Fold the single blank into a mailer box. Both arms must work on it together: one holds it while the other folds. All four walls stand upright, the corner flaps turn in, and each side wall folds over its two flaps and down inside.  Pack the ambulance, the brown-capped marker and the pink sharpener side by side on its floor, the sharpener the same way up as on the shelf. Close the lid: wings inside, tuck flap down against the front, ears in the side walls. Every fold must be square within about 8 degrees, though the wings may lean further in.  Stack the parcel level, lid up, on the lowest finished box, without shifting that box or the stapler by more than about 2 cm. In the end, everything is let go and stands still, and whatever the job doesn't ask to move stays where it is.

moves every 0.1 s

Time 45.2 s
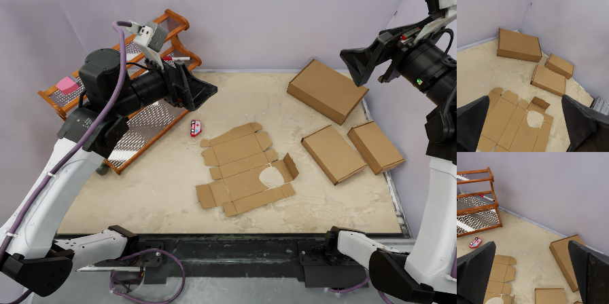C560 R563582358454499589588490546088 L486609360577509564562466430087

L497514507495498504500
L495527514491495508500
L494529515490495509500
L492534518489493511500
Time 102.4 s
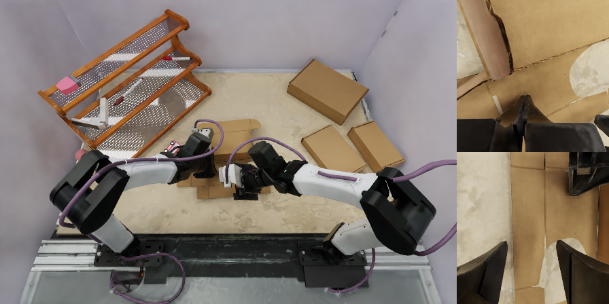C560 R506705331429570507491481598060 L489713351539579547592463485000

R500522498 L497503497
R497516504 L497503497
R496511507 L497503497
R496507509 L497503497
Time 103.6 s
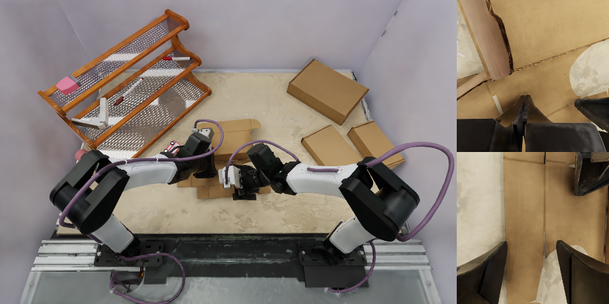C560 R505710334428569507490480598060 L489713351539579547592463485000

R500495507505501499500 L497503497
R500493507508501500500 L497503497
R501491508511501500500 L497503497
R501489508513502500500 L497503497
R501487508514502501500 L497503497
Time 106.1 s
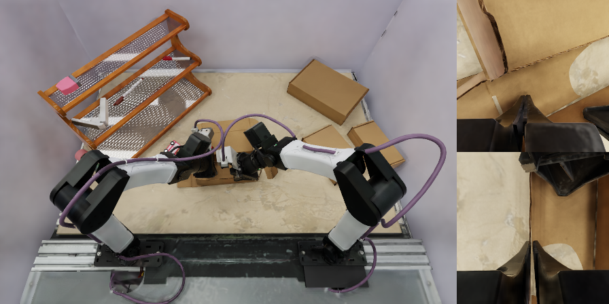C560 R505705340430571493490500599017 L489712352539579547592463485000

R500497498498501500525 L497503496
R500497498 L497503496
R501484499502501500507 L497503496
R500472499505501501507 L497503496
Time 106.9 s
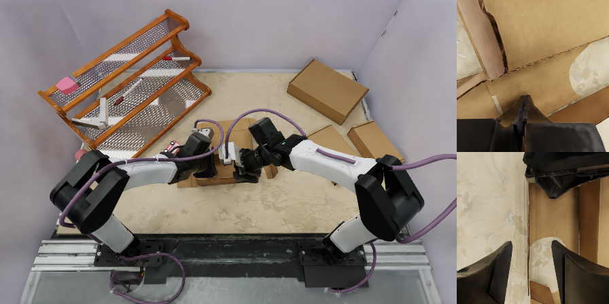C560 R506694340428569499490491599054 L489712352539579547592463485000

R534488512513502496510 L497503496
R542498512513503494515 L497503496
R542503511512502493514 L497503496
R542503509512501493511 L497503496
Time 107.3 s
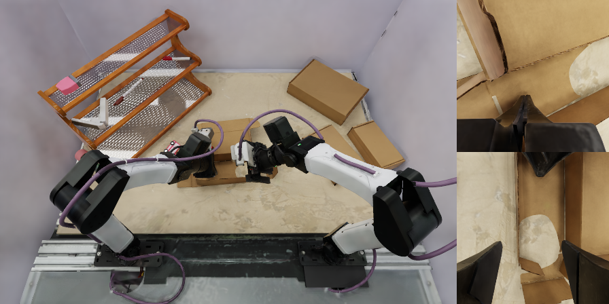C560 R516692343429570508492480598072 L489712352539579547592463485000

R531500508510501495500 L497503496
R526499507510500496515 L497503496
R523501505509500496514 L497503496
R524501505508501496510 L497503496
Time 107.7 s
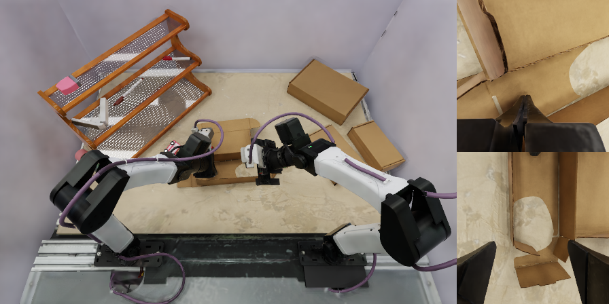C560 R523692345430571513491473596087 L489712352539579547592463485000

R522499506508501496500 L497503496
R518498506507501496500 L497503496
R517500505506501496500 L497503496
R517501504505501496500 L497503496
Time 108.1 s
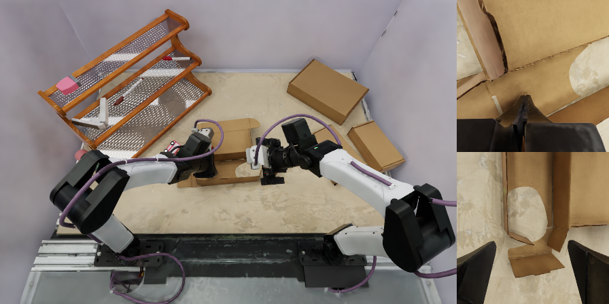C560 R526692346431570517491468594087 L489712352539579547592463485000

R518502503505502496500 L497503496
R517501503505502497500 L497503496
R514501502504501497500 L497503496
R510500503503501497500 L497503496
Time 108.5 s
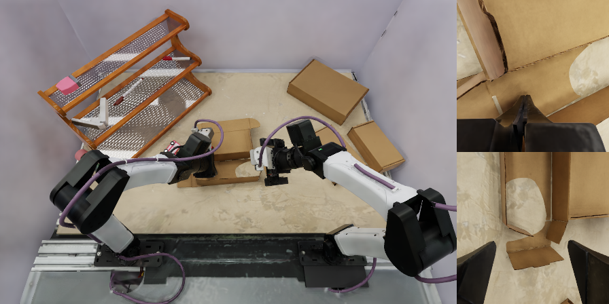C560 R529692346432570519491466593087 L489712352539579547592463485000

R508500502502501497500 L497503496
R507500501501501498500 L497503496
R507500501501502498500 L497503496
R507500501501502498500 L497503496
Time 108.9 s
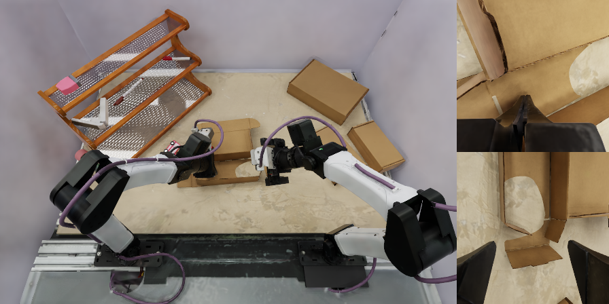C560 R529692347432570520491465593087 L489712352539579547592463485000

R506500501 L497503496
R504500500 L497503496
R503501499 L497503496
R502502499 L497503496
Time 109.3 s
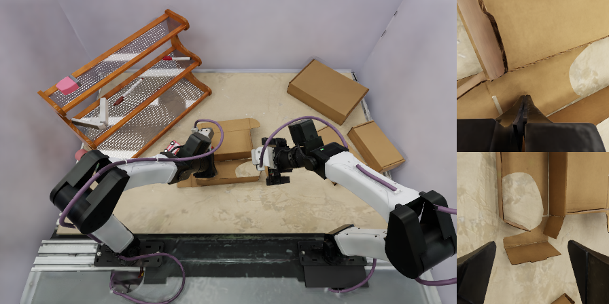C560 R531692347433571521491464593087 L489712352539579547592463485000

R501502499 L497503496
L497503496
L497503496
L497503496
R498504506492500499500 L497503496
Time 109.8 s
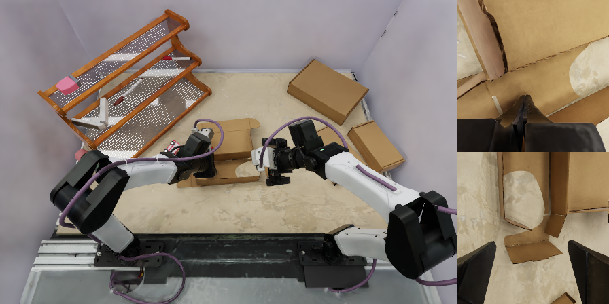C560 R531692347433571521491464593087 L489712352539579547592463485000

R497508512484499498500 L497503496
R496511518477499498500 L497503496
R493510520475498500500 L497503496
R492511512475498501500 L497503496
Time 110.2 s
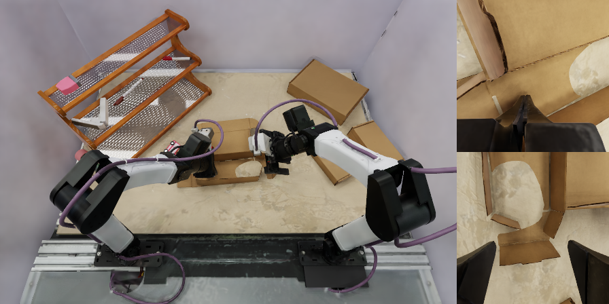C560 R532696353438577511492480598087 L489712352539579547592463485000

R491512507475497502500 L497503496
R491517500481497503500 L497503496
R492519496487497503500 L497503496
R493517492493498504500 L497503496
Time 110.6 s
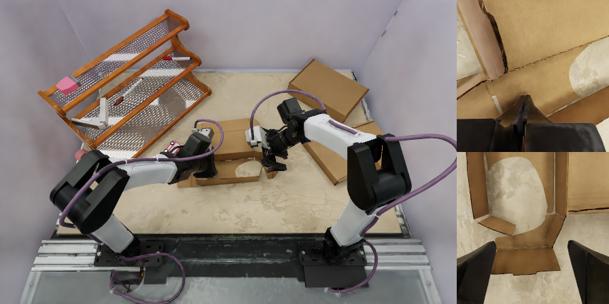C560 R531702357439579496492499600087 L489712352539579547592463485000

R491513490496498504500 L497503496
R490513489497498504500 L497503496
R489511490497498505500 L497503496
R490506495498499505500 L497503496
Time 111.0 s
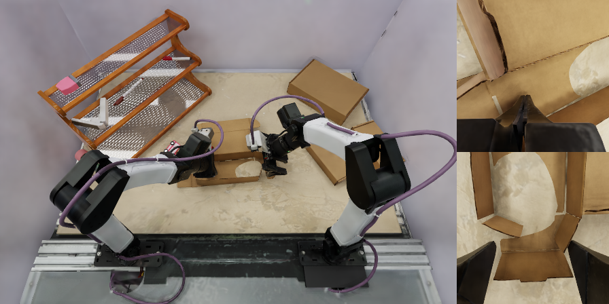C560 R532706354439579495492500600087 L489712352539579547592463485000

R489502497498499505500 L497503496
R489500498498499505471 L497503496
R490500497498499505471 L497503496
R490500497498499504479 L497503496
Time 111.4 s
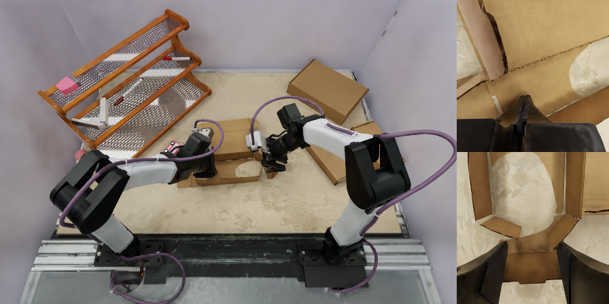C560 R532706355439579495492499600059 L489712352539579547592463485000

R490500496497499504500 L497503496
R491500496497499504500 L497503496
R493501497497499503500 L497503496
R496501499 L497503496
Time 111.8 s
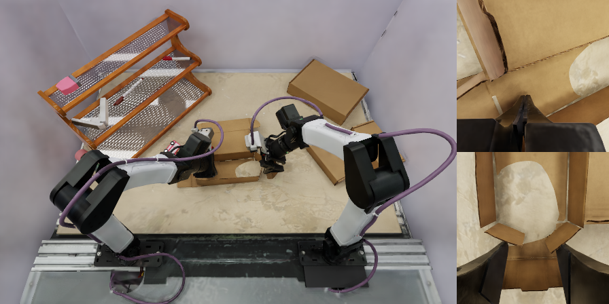C560 R529706353436577493490501600058 L489712352539579547592463485000

R499500500499500500480 L497503496
R499499501500500500480 L497503496
R500498502501500500486 L497503496
R500498502 L497503496
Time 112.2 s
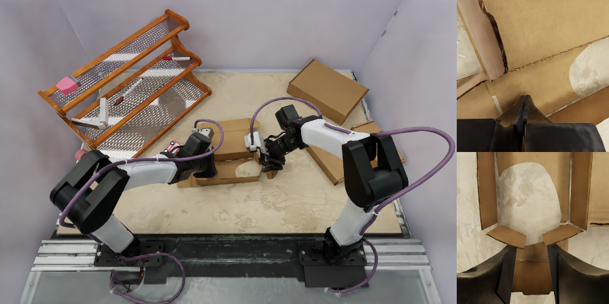C560 R529707353436576492490503600039 L489712352539579547592463485000

R500498502 L497503496
R500498502 L497503496
R500498502 L497503496
R500498502 L497503496
R500498502 L497503496
R498498502501501500500 L497503496
R495498501501502500500 L497503496
R493498501501503500500 L497503496
R492498501501504500500 L497503496
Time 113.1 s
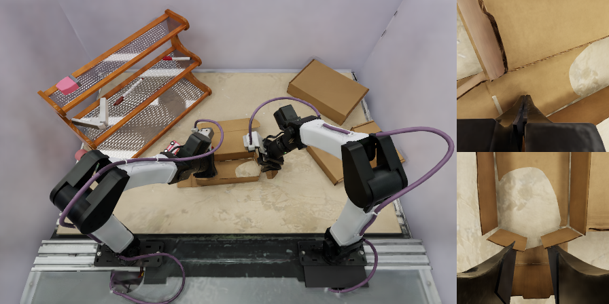C560 R527707353436576492491503600039 L489712352539579547592463485000

R493499501501505499500 L497503496
R494499500501505499500 L497503496
R497500500501504499500 L497503496
R501501500502503498500 L497503496
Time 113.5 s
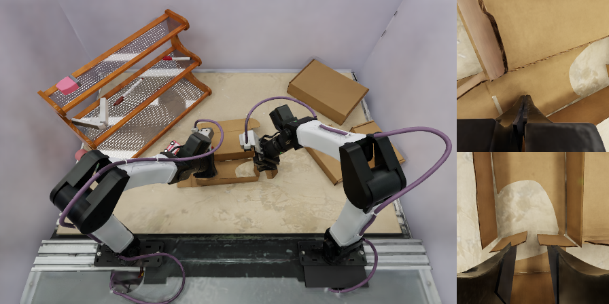C560 R524706353435575493493503600039 L489712352539579547592463485000

R504501500502503498500 L497503496
R505502499502502498500 L497503496
R506502498501502497500 L497503496
R506502498501501497500 L497503496
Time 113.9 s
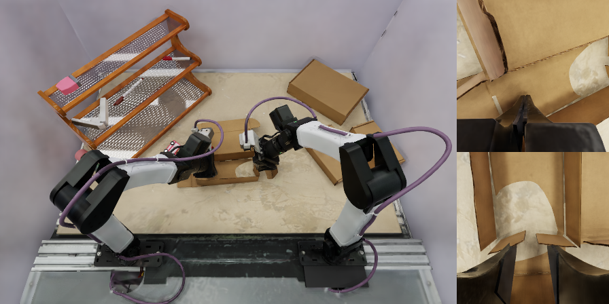C560 R524706354434575495495503600039 L489712352539579547592463485000

R505501498501501497500 L497503496
R504500499 L497503496
R503500499 L497503496
L497503496
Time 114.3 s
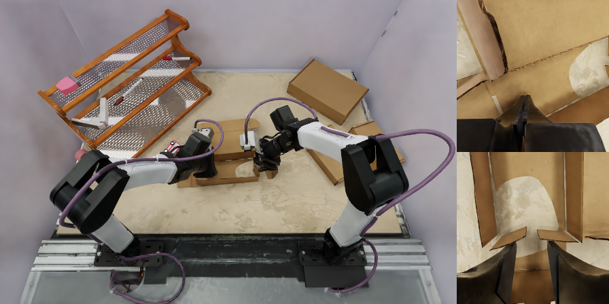C560 R525706353436577496496502600039 L489712352539579547592463485000

L497503496
L497503496
L497503496
R506490500500497500500 L497503496
R512479501500494500500 L497503496
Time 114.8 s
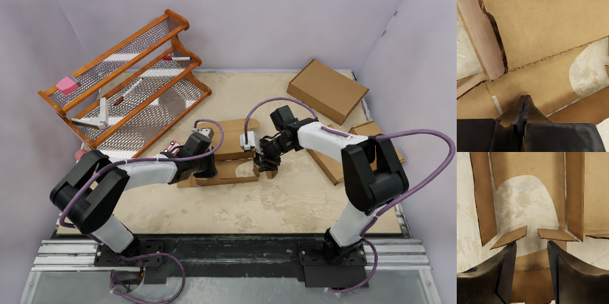C560 R526706353437577495495502600039 L489712352539579547592463485000

R513473501500500499500 L497503496
R511469504501506499500 L497503496
R507472501501514498500 L497503496
R506478500499520497500 L497503496
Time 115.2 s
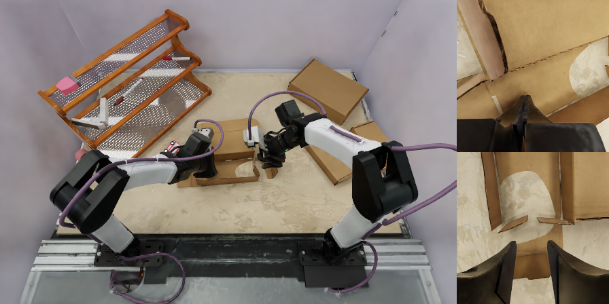C560 R528698353437578500500500600039 L489712352539579547592463485000

R505484499497525495500 L497503496
R505490499497528495500 L497503496
R501492500497528494505 L497503496
R500492503498529495505 L497503496
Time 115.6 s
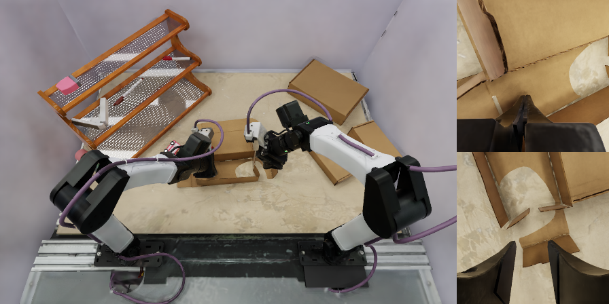C560 R530694351442581510520502598040 L489712352539579547592463485000

R499493507499530495500 L497503496
R499496508498531496500 L497503496
R500499508498531496500 L497503496
R500499509497531496500 L497503496
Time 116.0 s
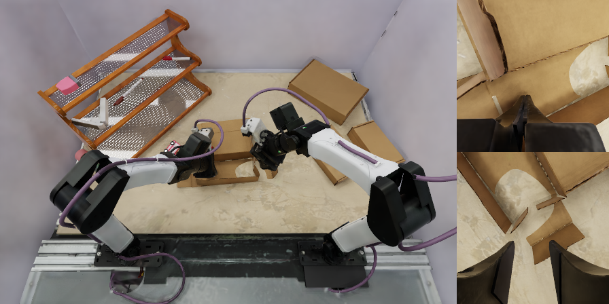C560 R529693351452585523547503588043 L489712352539579547592463485000

R499499509498531497500 L497503496
R498498510498531497500 L497503496
R497497511499531497500 L497503496
R496496513499531497500 L497503496
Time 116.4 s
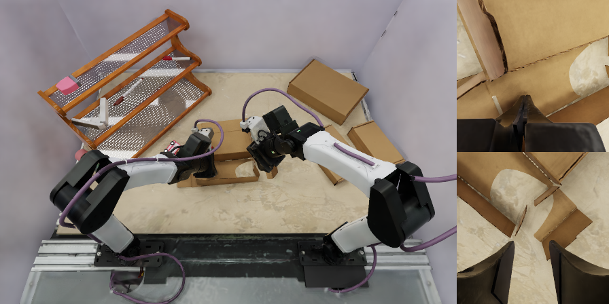C560 R529693350462588529566504575043 L489712352539579547592463485000

R495496515499532497500 L497503496
R494497515498532497500 L497503496
R496501512497532496500 L497503496
R498503510496531496500 L497503496
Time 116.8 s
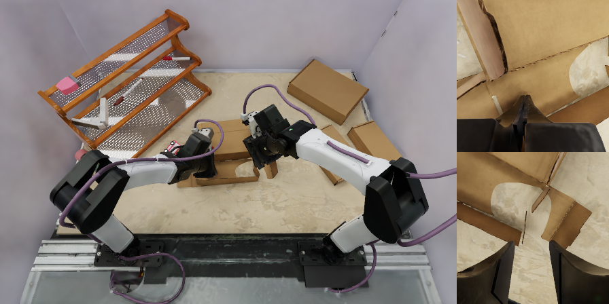C560 R526692351474589537586504551043 L489712352539579547592463485000

R498502509497531495500 L497503496
R498501510497531495500 L497503496
R498501509497531495500 L497503496
R499502509497531495500 L497503496
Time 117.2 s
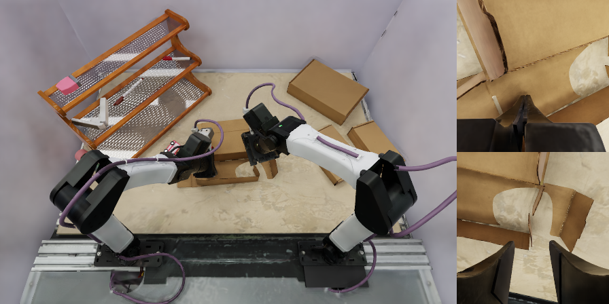C560 R524692352486591538596503527043 L489712352539579547592463485000

R501503507498524495500 L497503496
R503503506499516496500 L497503496
R504502506500509496500 L497503496
R503501507501505497500 L497503496
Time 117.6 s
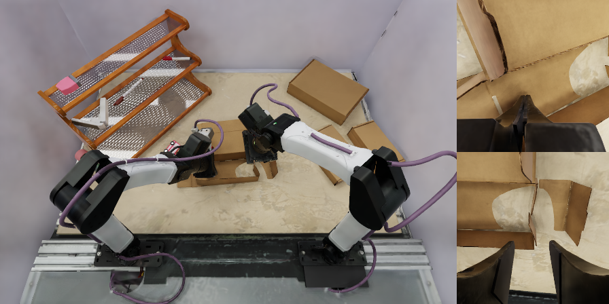C560 R524693352493592537599502513043 L489712352539579547592463485000

R502501508501503497500 L497503496
R501501508501503497500 L497503496
R501501507501502497500 L497503496
R502501505 L497503496
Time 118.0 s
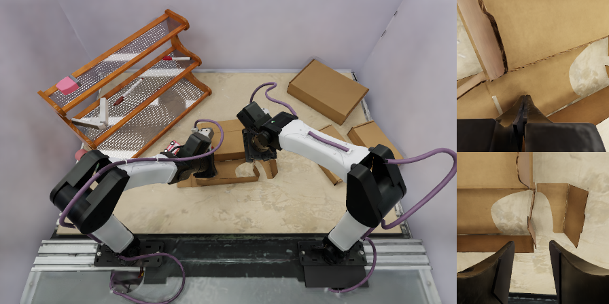C560 R524693354496592538599500510043 L489712352539579547592463485000

R502501502 L497503496
L497503496
L497503496
L497503496
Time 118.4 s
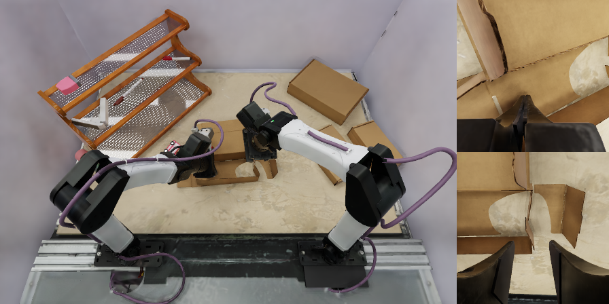C560 R525693354497592538600499510043 L489712352539579547592463485000

L497503496
R500511500 L497503496
R500522501 L497503496
R500532502 L497503496
R500540501 L497503496
R500542501500498501500 L497503496
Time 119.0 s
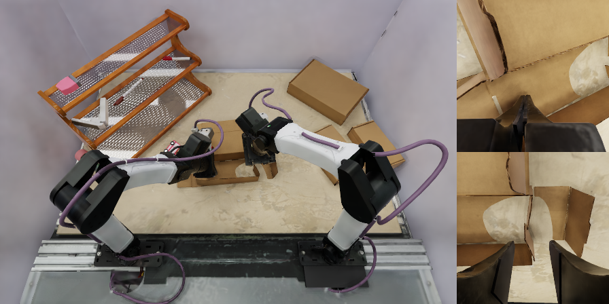C560 R525701354498593537599498510043 L489712352539579547592463485000

R498539503501498502500 L497503496
R497527504502498502500 L497503496
R497516504502498503500 L497503496
R498507503502498503479 L497503496
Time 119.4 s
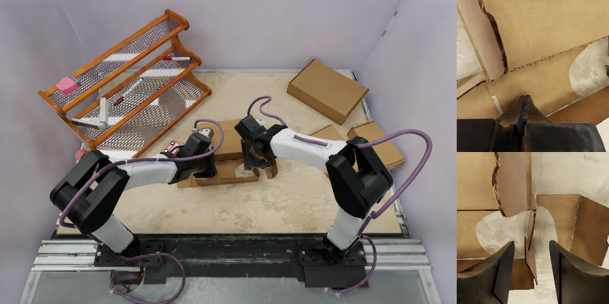C560 R524708354498593538599498510041 L489712352539579547592463485000

R499504501502498502479 L497503496
R501504499501498501485 L497503496
R502504498 L497503496
R502503498 L497503496
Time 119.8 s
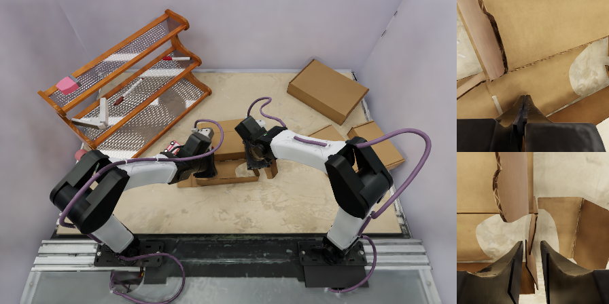C560 R524710354497592538599499511023 L489712352539579547592463485000

L497503496
R499498501 L497503496
R499497501500500501478 L497503496
R499498500500500501478 L497503496
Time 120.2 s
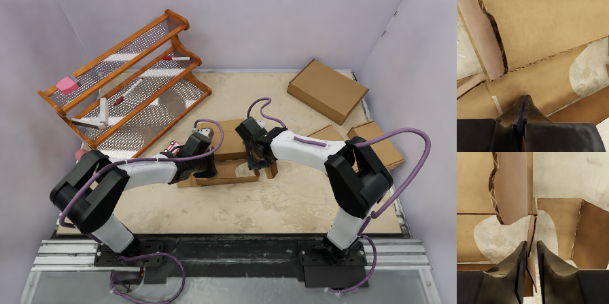C560 R525710355497592539599499512008 L489712352539579547592463485000

R499498499499500501486 L497503496
R499498499 L497503496
R499498499 L497503496
R499498499 L497503496
R500498499 L497503496
R500498499 L497503496
R500498499 L497503496
R500498499 L497503496
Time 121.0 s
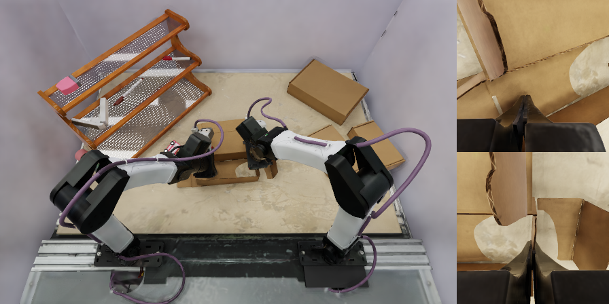C560 R525710355496592538599499512001 L489712352539579547592463485000

R500498500500500500524 L497503496
R500498500500500500524 L497503496
R500498500500500500520 L497503496
L497503496
